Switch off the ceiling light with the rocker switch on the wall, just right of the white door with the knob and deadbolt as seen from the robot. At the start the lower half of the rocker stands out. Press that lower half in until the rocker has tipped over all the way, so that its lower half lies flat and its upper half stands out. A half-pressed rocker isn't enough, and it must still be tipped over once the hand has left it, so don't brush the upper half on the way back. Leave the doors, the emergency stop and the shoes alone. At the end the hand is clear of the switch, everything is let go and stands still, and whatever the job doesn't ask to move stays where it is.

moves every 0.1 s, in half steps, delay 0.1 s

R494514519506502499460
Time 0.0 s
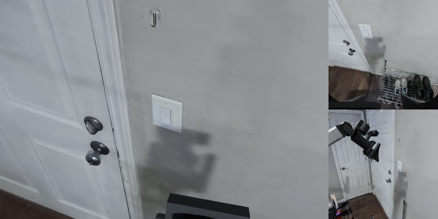C552 R510649295517565574598498479073

R487528539511502496460
R477552567519506494460
R472568591526508493461
R474574615536512491483
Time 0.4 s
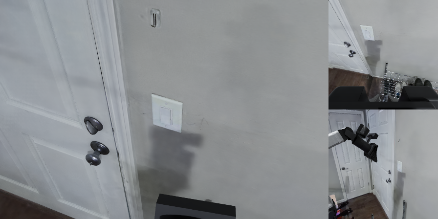C552 R506655300517561577598497480009

R477570629545516491500
R478560638552518490500
R478550642556518490500
R480550650554518491500
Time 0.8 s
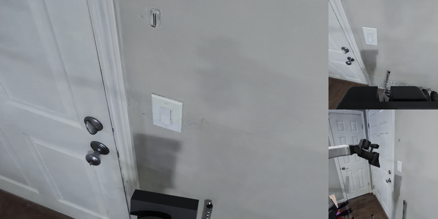C552 R500670316522549584597494478000

R480562650551518493500
R481566645546518493500
R480564639545516494500
R484558637543514495500
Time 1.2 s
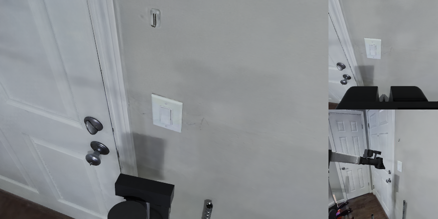C552 R496683340528530591596495472000

R487556635542512493500
R495546640537510493500
R497530645537510493500
R503510635536508494500
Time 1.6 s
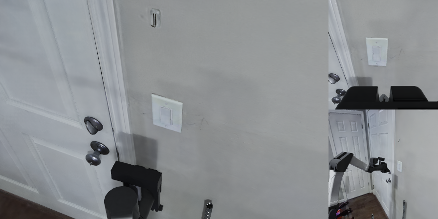C552 R494697362533517593594496467000

R510504622531508494500
R518506595518506495500
R520514578509504495500
R524522553
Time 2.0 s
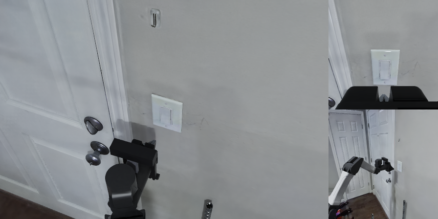C552 R492696382535501594594500465000

R526532538494504497500
R518546520489502497500
R510554510485500497500
R504560503485500497500
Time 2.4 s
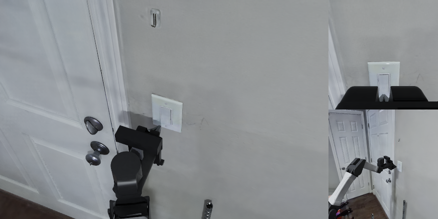C552 R496691388537495593593502463000

R504560503485500497500
R505558504485500497500
R505556504485500497500
R504550503487500498500
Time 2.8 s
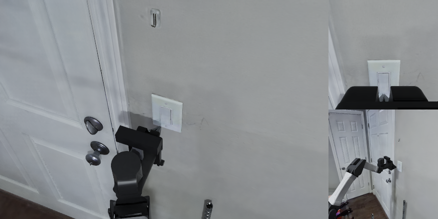C552 R496693388537497593593501463000

R504534500490500499500
R503512501
R503496501
R501490502
